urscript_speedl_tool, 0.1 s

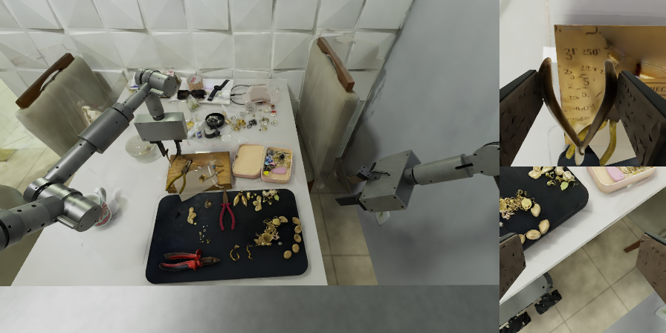R 266 550 355, -47 82 33, 57 0 82, 78. L -292 651 592, -1 100 0, 100 1 8, 49. Base. Head 0 52. Camera 720, 0 78 62, 100 1 0

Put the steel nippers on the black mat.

speedl(in_tool([0.000, 0.000, 0.000, 0.00, 0.00, 0.00]), a=5) # right
rq_move(0) # right
speedl(in_tool([-0.033, 0.005, -0.076, -0.03, 0.11, -0.04]), a=5) # left
rq_move(114) # left
set_base([0.000, 0.000, -0.01])
set_head([0.00, 0.00])
